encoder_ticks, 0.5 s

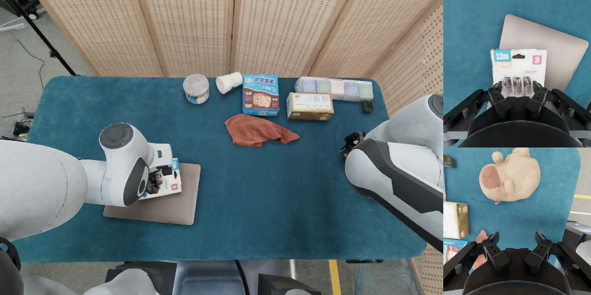R joints 33 -15 -46 -149 -16 138 34, 417 -341 180, 1 0 -100, -98 -19 -1, 85. L joints -20 2 18 -163 -2 165 28, 357 244 48, -1 0 -100, -95 -30 1, 71. Camera 173 3 832, 37 3 -93, 11 -99 1
2420,1872,1524,349,1861,3618,2434,85,1823,2073,2257,190,2021,3925,2370,71

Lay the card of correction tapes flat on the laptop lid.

2436,1963,1436,438,1946,3608,2260,85,1825,2099,2241,153,1969,3989,2409,31
